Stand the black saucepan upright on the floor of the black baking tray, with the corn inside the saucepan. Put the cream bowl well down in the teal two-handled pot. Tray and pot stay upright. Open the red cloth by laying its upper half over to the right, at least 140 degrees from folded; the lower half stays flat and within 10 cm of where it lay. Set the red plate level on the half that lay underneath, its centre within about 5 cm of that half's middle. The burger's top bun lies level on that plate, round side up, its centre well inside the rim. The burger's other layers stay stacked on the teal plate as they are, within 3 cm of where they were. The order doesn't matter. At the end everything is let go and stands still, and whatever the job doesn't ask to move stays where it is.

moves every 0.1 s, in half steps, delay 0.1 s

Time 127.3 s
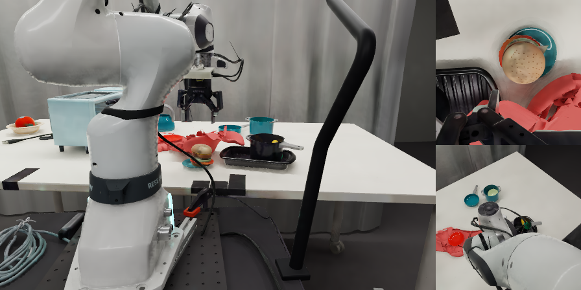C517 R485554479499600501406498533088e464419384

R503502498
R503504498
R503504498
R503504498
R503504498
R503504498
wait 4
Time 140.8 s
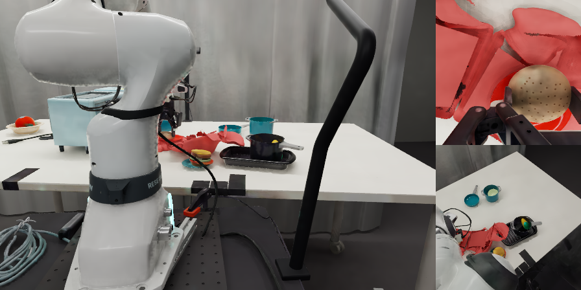C517 R447578535499600499407500536062e441456430

R508514516
R504512514
R502506511
R500502507
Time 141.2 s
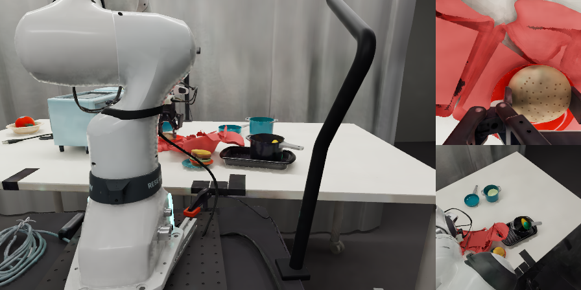C517 R448580536500600500407500535062e441457431

hold
hold
hold
hold
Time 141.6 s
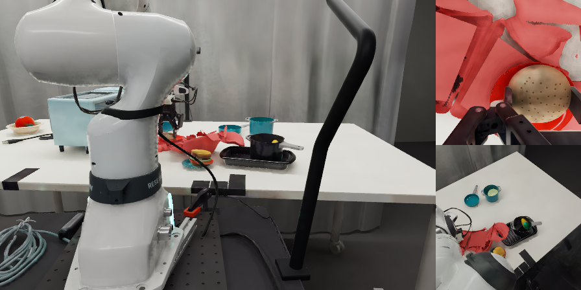C517 R448580537500600501406500535062e441457432

hold
R499500498498500501520
R499500498498500501520
R499500498498500501520
R501498497500500500513
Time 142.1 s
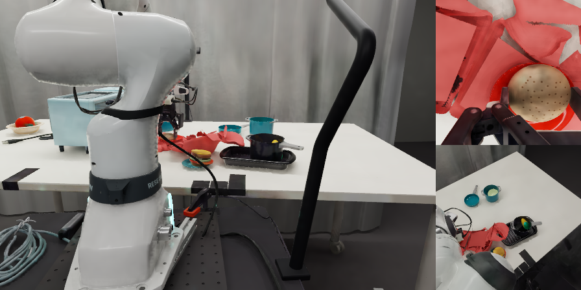C517 R448580537500600500406499535078e441457432

R501496497
R499496498
R499496498
R499496498
R501496497
R501496497
R501496497
R501496497
R501480497
R501464497
R501436494
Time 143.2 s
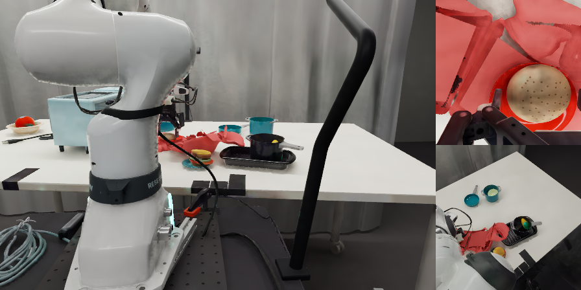C517 R448579537499600501406499535082e441456431

R503414489
R505390471
R508376453
R509374431495500496500
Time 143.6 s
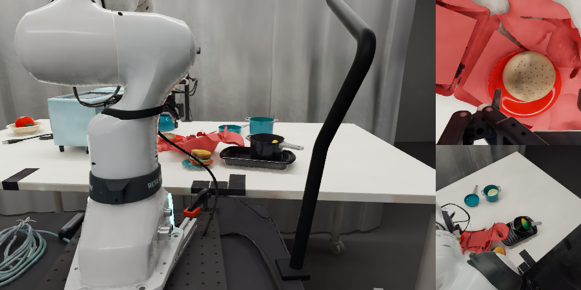C517 R448566538498600503406497535082e442450427

R509376412495500496500
R510382399495502496500
R511386392495504496500
R509420412495504496500
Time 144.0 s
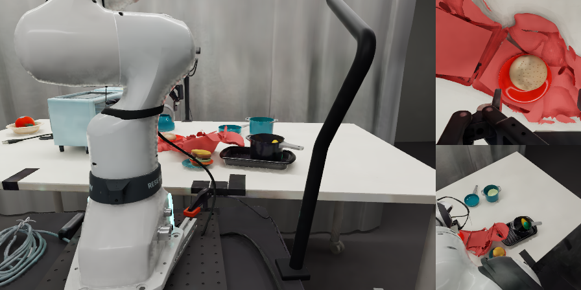C517 R448548530498600502406497533082e444439418

R507454435495504496500
R508484455495504496500
R510504470496504493500
R510508478496504493500
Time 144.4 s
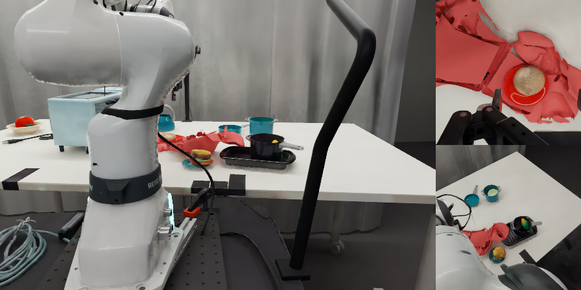C517 R448541524497600501406496533082e446433411

R508506483497504492500
R505500490499504494500
R503496493
R502494499
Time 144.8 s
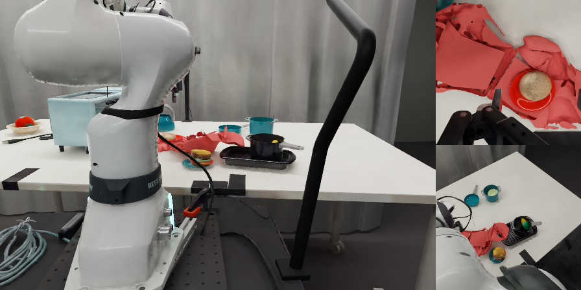C517 R449543522500600500406500534082e446433410

R502494499
hold
hold
hold
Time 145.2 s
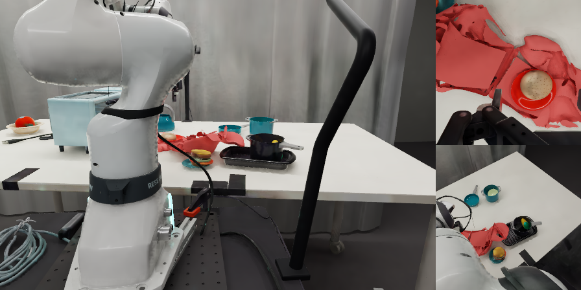C517 R449542522500600500406500535082e446432410

hold
hold
hold
hold
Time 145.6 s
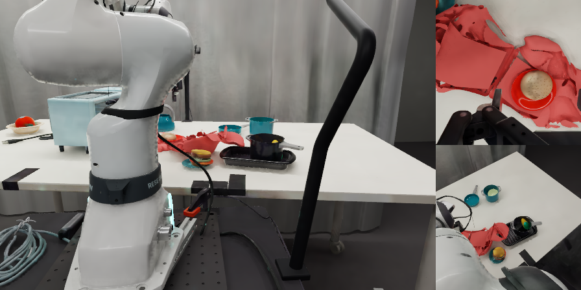C517 R449542522500600500406500535082e446432409

hold
hold
hold
hold
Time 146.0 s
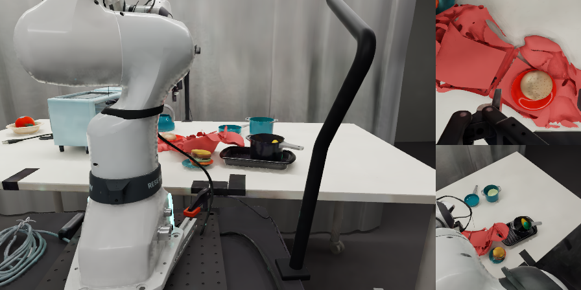C517 R449542522500600500406500535082e446432409

hold
hold
hold
hold
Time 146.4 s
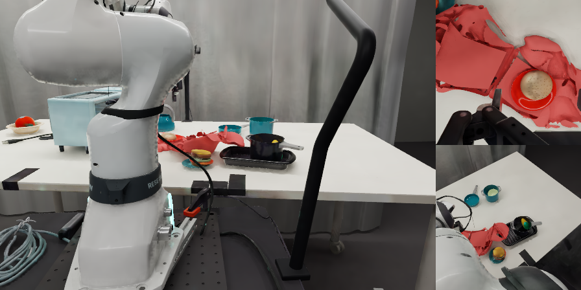C517 R449542522500600500406500535082e446432409

done
